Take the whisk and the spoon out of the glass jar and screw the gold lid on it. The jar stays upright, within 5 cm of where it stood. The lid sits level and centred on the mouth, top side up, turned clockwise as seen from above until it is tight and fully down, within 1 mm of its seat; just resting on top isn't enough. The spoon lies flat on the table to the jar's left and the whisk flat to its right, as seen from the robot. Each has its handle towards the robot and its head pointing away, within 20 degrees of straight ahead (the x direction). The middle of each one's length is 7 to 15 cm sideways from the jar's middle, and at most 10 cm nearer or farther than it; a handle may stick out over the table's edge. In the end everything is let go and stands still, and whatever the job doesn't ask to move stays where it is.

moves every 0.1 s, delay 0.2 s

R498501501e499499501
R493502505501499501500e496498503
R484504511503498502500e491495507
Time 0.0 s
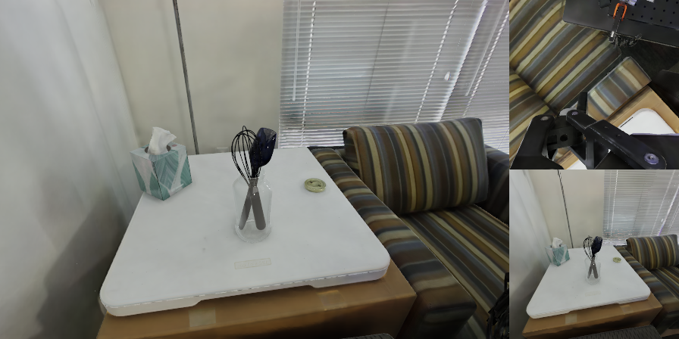C530 R605511338525597499442514420087e660420245

R475506516505498504500e486493510
R468509520506498505500e482491513
R463511523506497506500e479490516
R457513524506496506500e475490520
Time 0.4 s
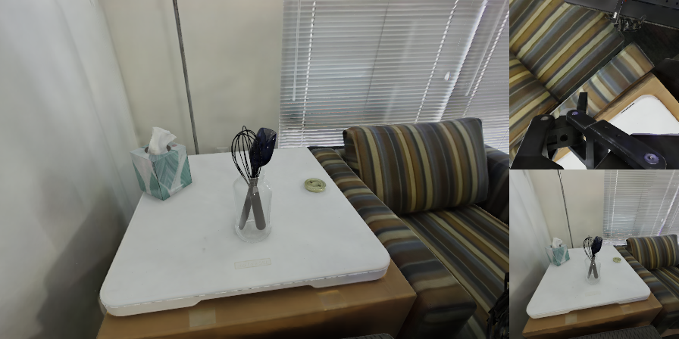C530 R598513343521598505443516419087e657418248

R452514525507495508500e473491522
R447515524507495509500e473492523
R444516522507495511500e472493525
R440517519507495511500e470495528
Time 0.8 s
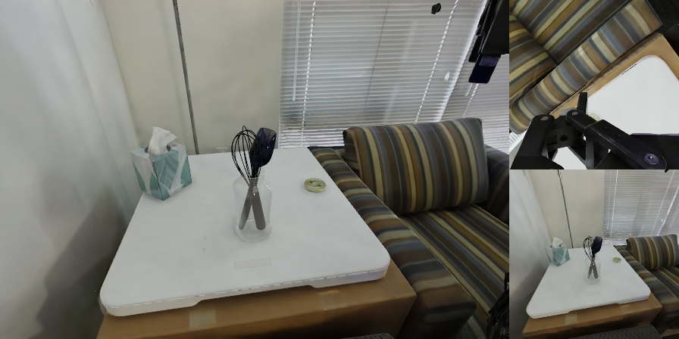C530 R579518353510598516447519417087e647415256

R439518516506495513500e470497529
R438517513506495514500e470499530
R440516510505495514500e471501531
R441515505504496514500e472503531
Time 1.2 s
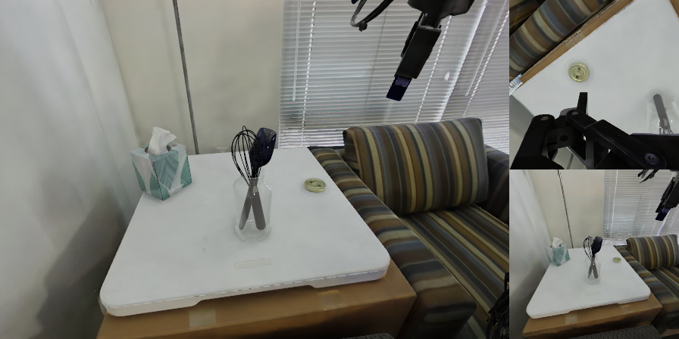C530 R553525361491596526450518415087e635413268

R443513502503497515500e474505530
R448511501503497516500e476507529
R453509498502497515500e478508527
R458507496502498514500e480509525
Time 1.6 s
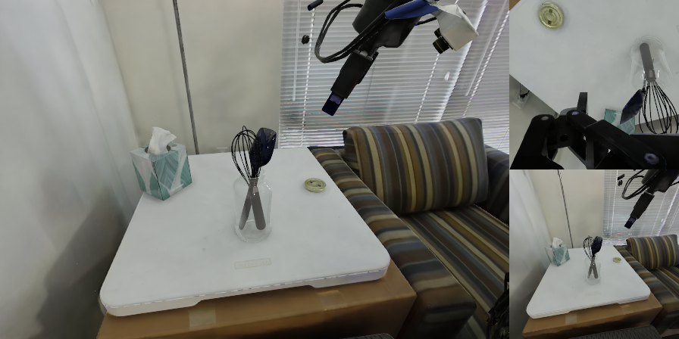C530 R528531363469590530452512413087e624415281

R463504496501499513500e484509524
R470503496501500512500e486509522
R475501497501500511500e488508518
R480500496500500509500e491507514
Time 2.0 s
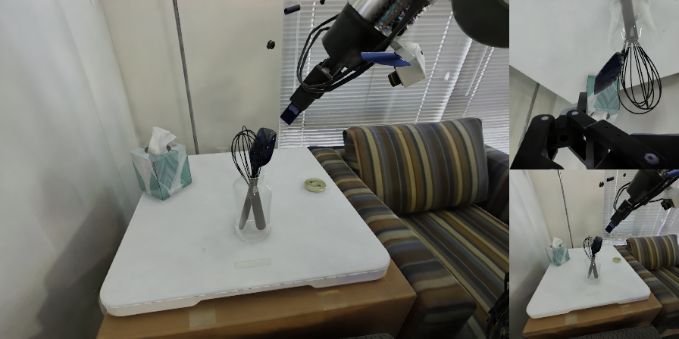C530 R513534361452582531452506412087e617418290

R487500498500500506500e495505511
R493499500500500503500e498503507
R496499499e499501502
hold
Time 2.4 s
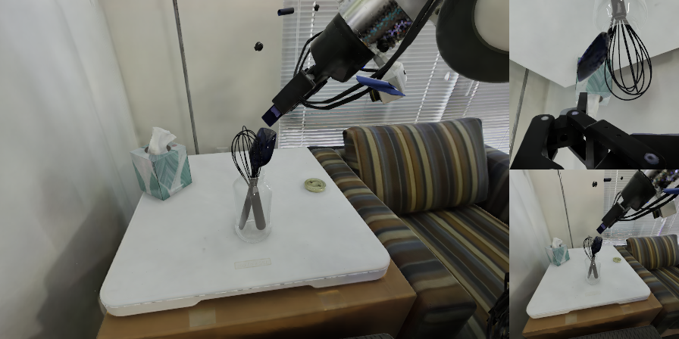C530 R504534360442575532452500412087e613421296

R500500502
hold
hold
R497499501498499496500
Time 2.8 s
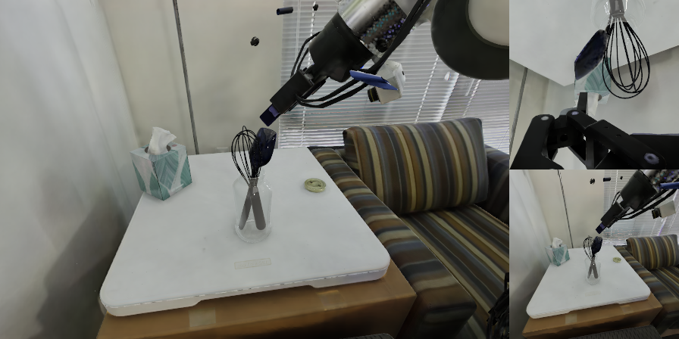C530 R504534360442575532452500412087e613421296

R495497502495499491500
R491493503493499487500
R491491502493499485500
R491494502493495485500
R492495504493493486500
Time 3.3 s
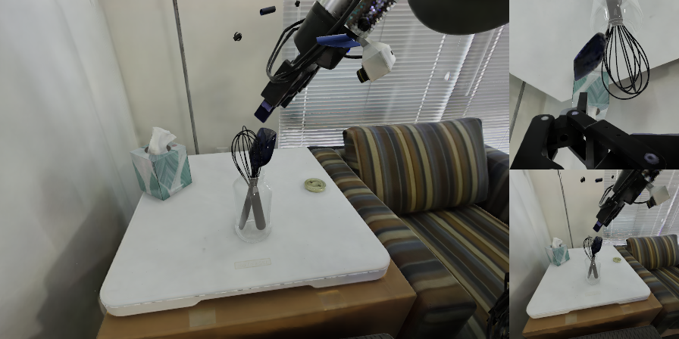C530 R502533360452584525453500412087e614420295

R495499506494488494500
R497501505497484500500
R502504505499483505500
R502503503500484506500
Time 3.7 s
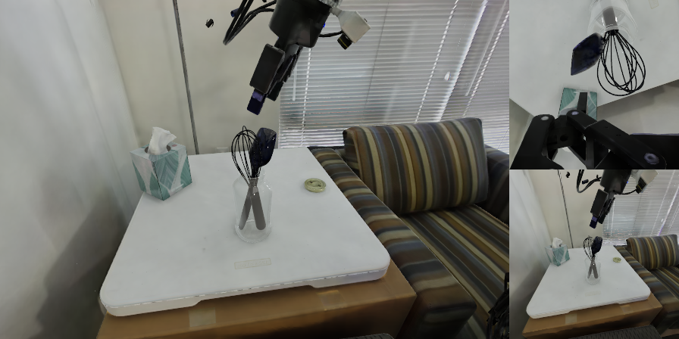C530 R499531362463592512467499406087e613422298

R501502502499484507500
R503503504499484507500
R502502504499484507500
R501502503500484507500
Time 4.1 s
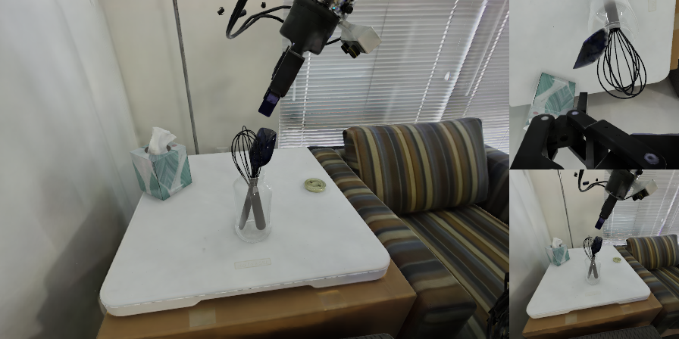C530 R500533364454589502491497400087e616423304

R500501500500491504500
R500501501499491504500
R501501501500485506500
R502501504499490505500
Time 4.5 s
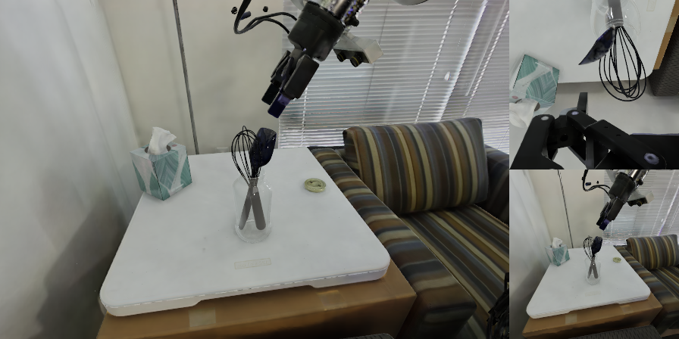C530 R501534366448585492510497401087e620426311

R503502504499491504500
R499501497501486505500
R500500501500491504500
R502502504
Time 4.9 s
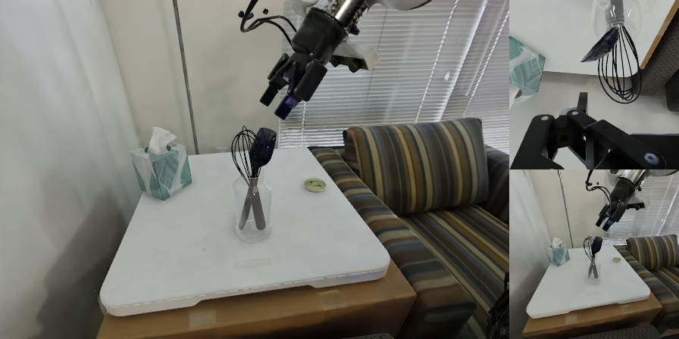C530 R502535366444581483528499404087e623428317

R498499497
R497498496
hold
R502501499
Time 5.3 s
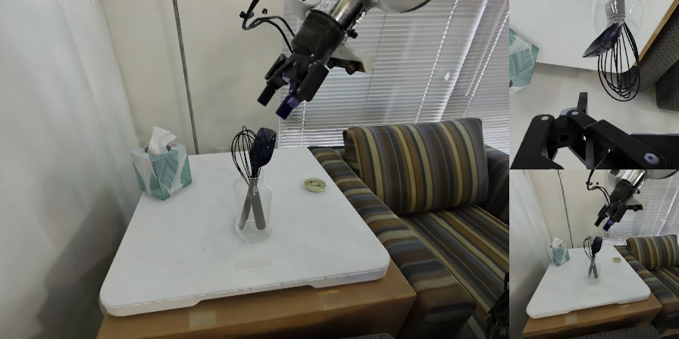C530 R502535367443580480533500406087e625430319

hold
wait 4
R492510498500500500492
R484521496500500500492
R480527495500500500494
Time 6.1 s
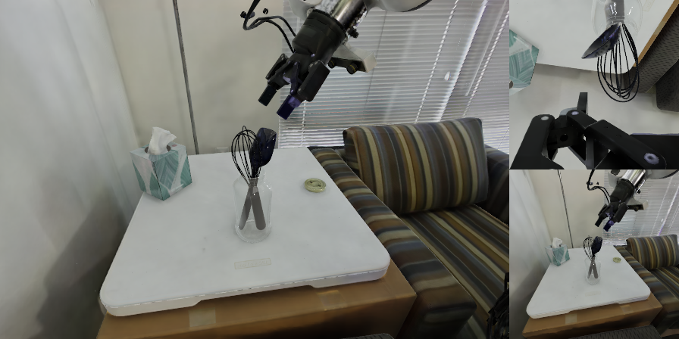C530 R502535367443580480533500406086e624430320

R484522498
R489514500
R493508500
R493508500
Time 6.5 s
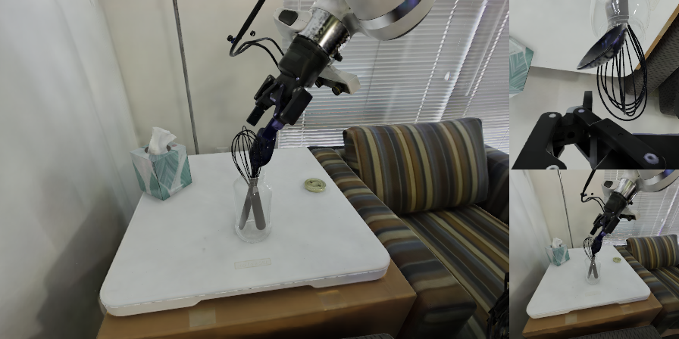C530 R496544365443580480533500406079e620435325

R494508500
R493510500
R494509500
R497505501
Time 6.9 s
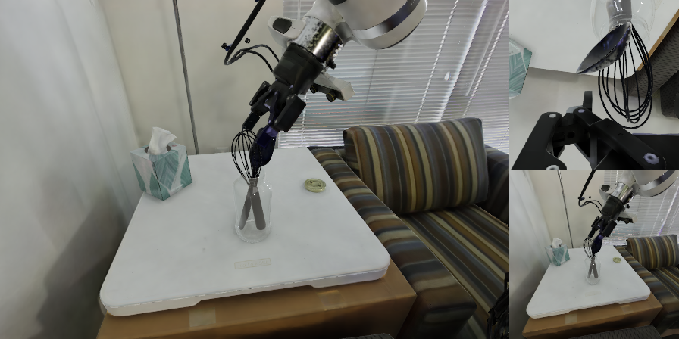C530 R493547364443580480533500406079e618438326

R497504501
R495506500
R494508499
R495506500
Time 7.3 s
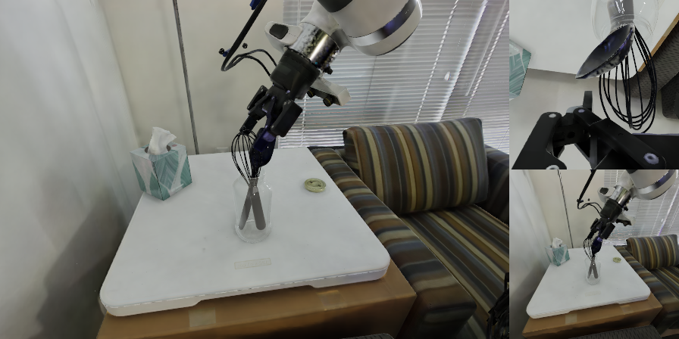C530 R492549364443580480533500406079e617439327

R498503501500500500460
R499501501500500500460
R499502501500500500460
R499502501500500500460
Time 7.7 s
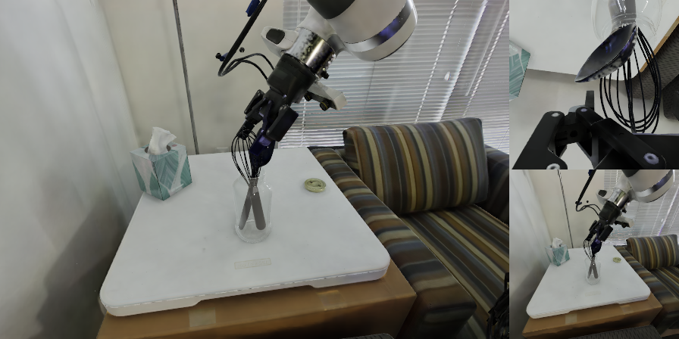C530 R491550363443580480533500406071e616440328

R500502500499500500460
R500502500500499500460
R500502499500499499460
R500502499500500499460
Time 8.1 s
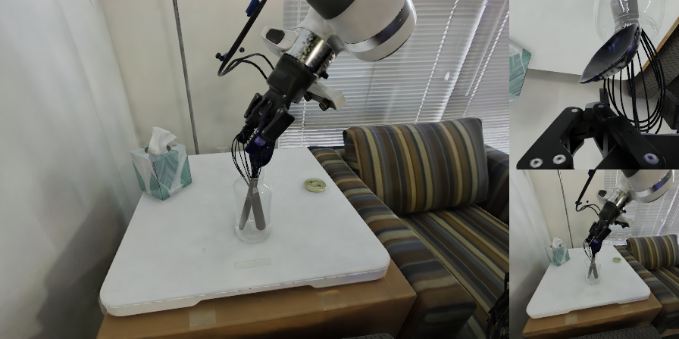C530 R490550364443580480533500405052e616440328

hold
hold
hold
hold
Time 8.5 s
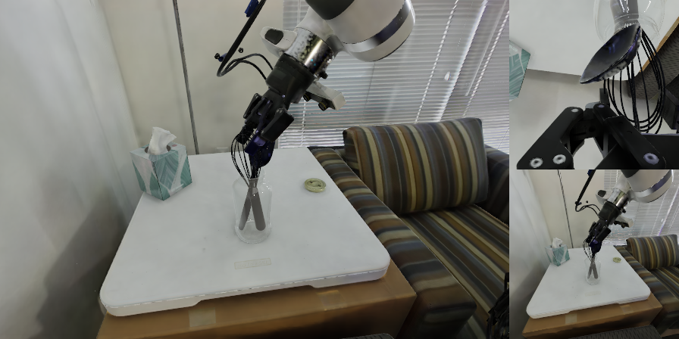C530 R490550364443580480533500406052e615441328

R499484499
R497467499
R494446498
R494441498
R494442498
R493442499
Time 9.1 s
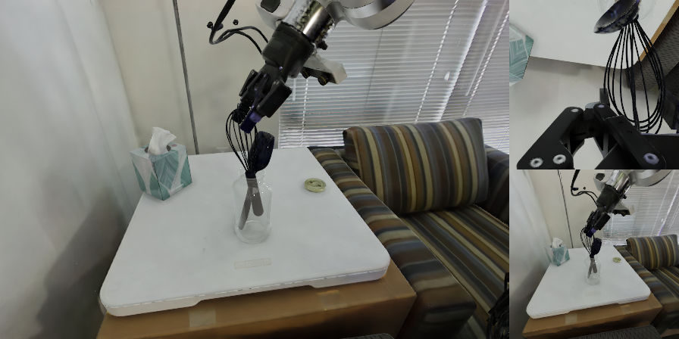C530 R488536363444580480533500406052e616434322

R493441498
R494441497
R498442499499502499490
R501442502498504498490
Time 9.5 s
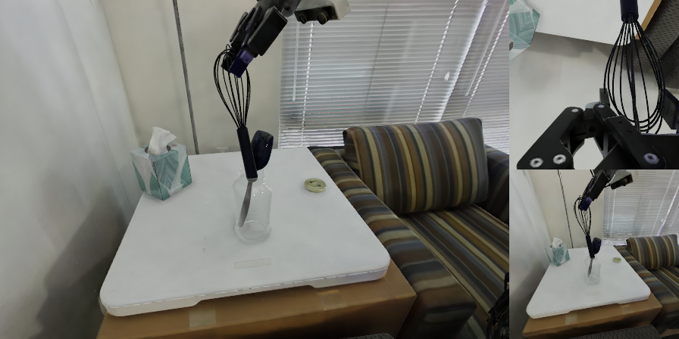C530 R485512363444580480533500406052e618427313

R514454508498510495490
R525467512497514492490
R532489514498516491490
R530500513497516492490
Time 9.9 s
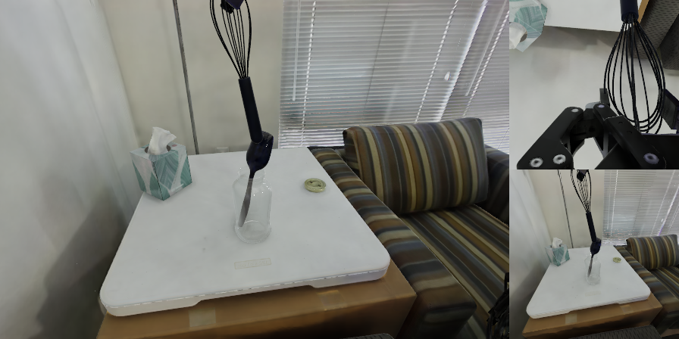C530 R487492364445582483525496403052e620423306

R518505507499509495490
R518503508499509495490
R525504511498513493490
R522504509499509494490
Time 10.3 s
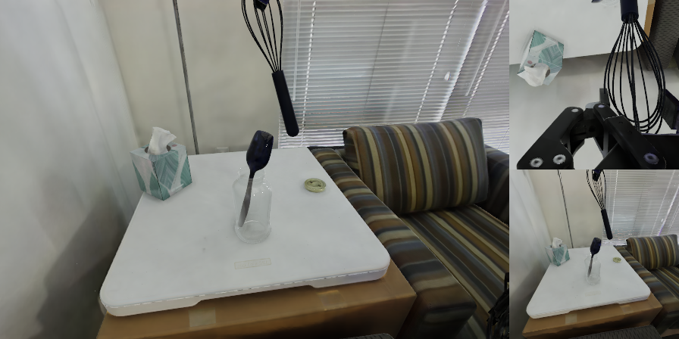C530 R499491370452587490502490401052e622419298

R519504507499510495490
R524507511498514493490
R522505510499509494490
R517508507498509495490
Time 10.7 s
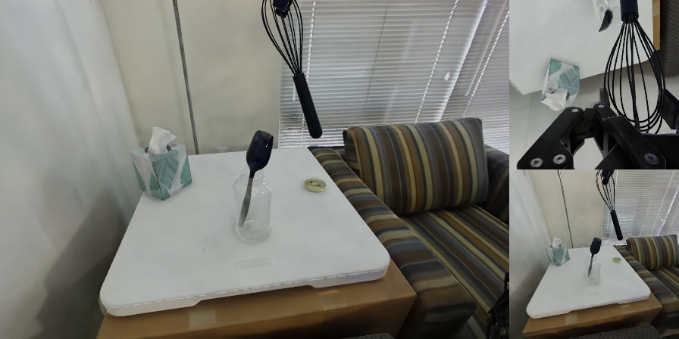C530 R507494374458591494487487402052e622418296

R520515508497514493490
R517513507499510494490
R510514505499508495490
R510521505499512494490
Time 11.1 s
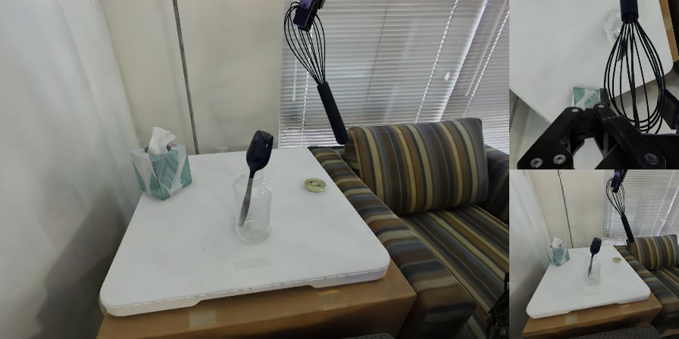C530 R518500378467594497467486407052e623418295

R512524506499510494490
R506525505499509496490
R505526503499510495490
R505533503499510495490
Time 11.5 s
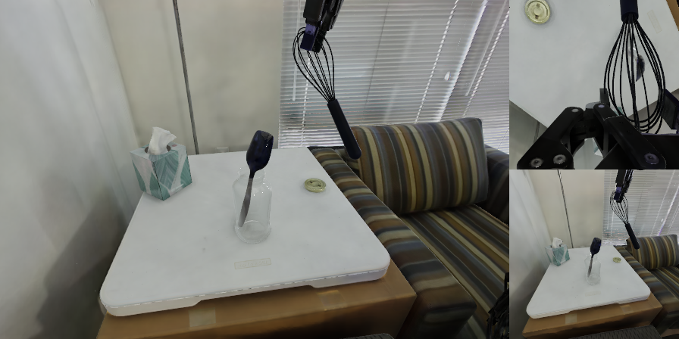C530 R523510381476597499452487413052e623419298

R502520503500506497490
R501518503500505497490
R501524501499508496490
R501535501498509495490
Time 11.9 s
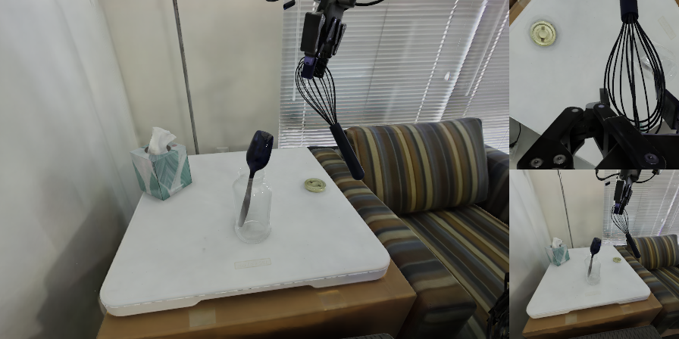C530 R526522382482598500441489420052e621421303

R500523504500506498490
R500519503500506497490
R502523501499508496490
R501535501499508495490
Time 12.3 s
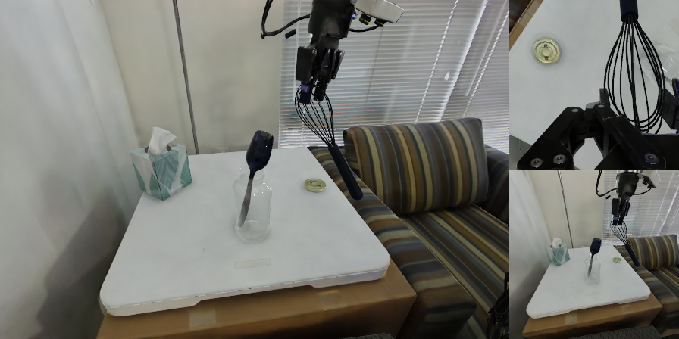C530 R527534382487599499432491427052e619425309

R499522505500506498490
R500519503500506497490
R501523502499508496490
R501535502498509495490
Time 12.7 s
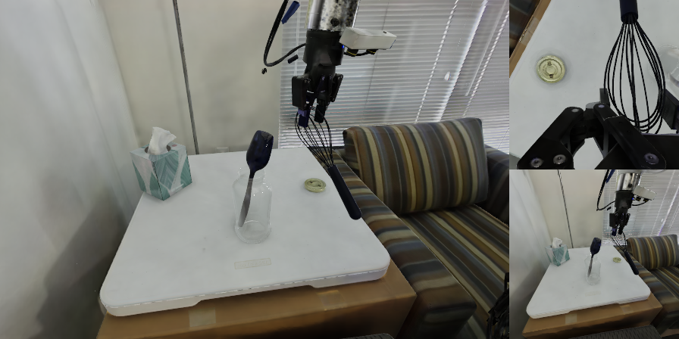C530 R528546382493600498424493435052e616429315

R499522504499506497490
R500518504500505497490
R501522502500507496490
R500526501499506497490
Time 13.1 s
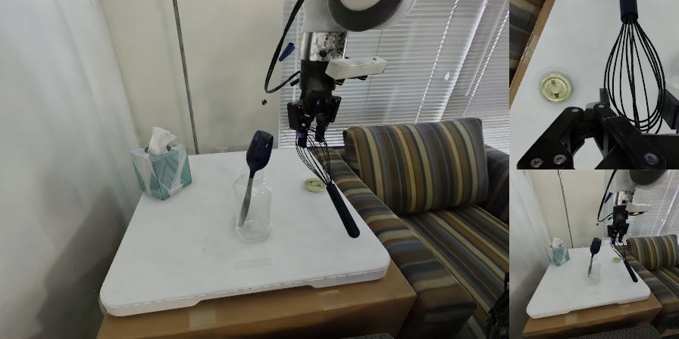C530 R529558382498600496418496443052e612434320

R495525507
R493521510501500500490
R488527513501498500490
R484530515500497500490
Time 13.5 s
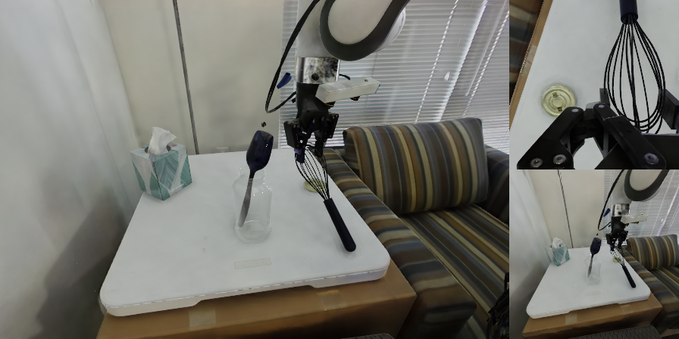C530 R529569384502600495414499449052e608441324

R488519513
R489517511500498500490
R486520509501497500490
R488518508
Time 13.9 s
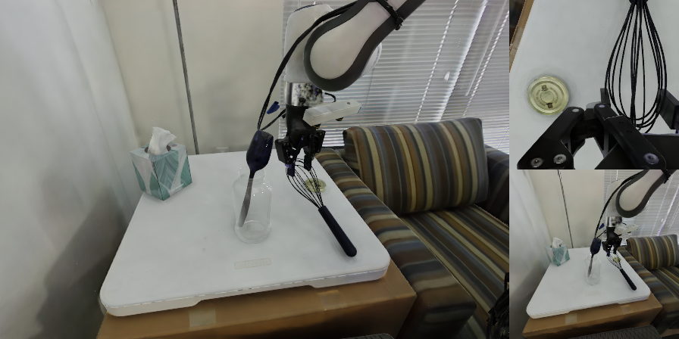C530 R524581388502600495416499446051e603451330

R489518505500497501490
R490513503500496501490
R489516503500497500490
R493510503
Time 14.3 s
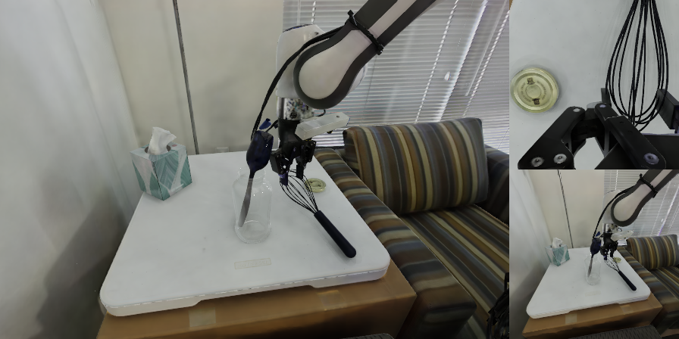C530 R520589390503600495419499442050e599458333

R494505503501498500490
R494504502
R493507502500498501490
R494507503
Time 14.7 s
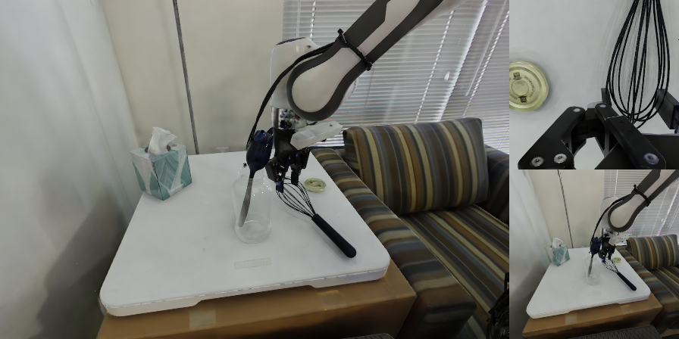C530 R518594391503600495420500439049e597463334

R495504503
R495503502501499501490
R494504502
R494504502501499500490
